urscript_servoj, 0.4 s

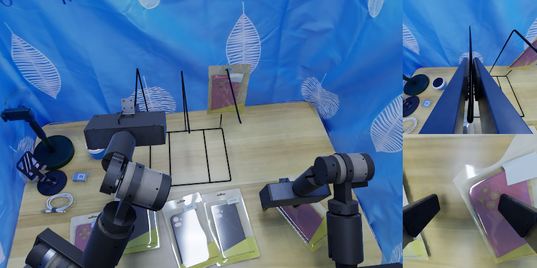R joints -65 95 86 -102 0 117 -1, 426 -230 24, 17 7 -98, 12 -99 -5, 85. L joints 27 113 113 80 -157 93 -27, 566 161 292, 87 6 -49, 7 -100 0, 4. Camera 78 4 867, 58 -1 -81, -1 -100 0
servoj([-1.1431, 1.6591, 1.5017, -1.7774, 0.0061, 2.0395, -0.0150]) # right
rq_move(2) # right
servoj([0.4736, 1.9636, 1.9741, 1.3975, -2.7434, 1.6230, -0.4655]) # left
rq_move(243) # left

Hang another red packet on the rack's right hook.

servoj([-1.1050, 1.6585, 1.5053, -1.8031, 0.0108, 2.1015, -0.0174]) # right
rq_move(0) # right
rq_move(255) # left
